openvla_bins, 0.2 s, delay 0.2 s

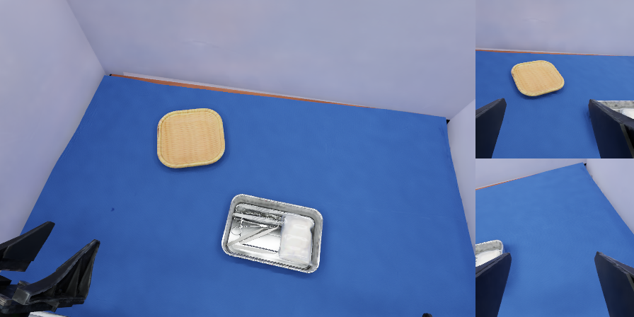R 326 258 407, 35 -78 51, 92 38 -5, 86. L -261 120 423, 31 -88 36, 94 22 -27, 86. Camera 749, 0 -45 -89

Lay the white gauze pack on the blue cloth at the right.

124 113 114 117 123 125 255 133 113 127 115 126 126 255
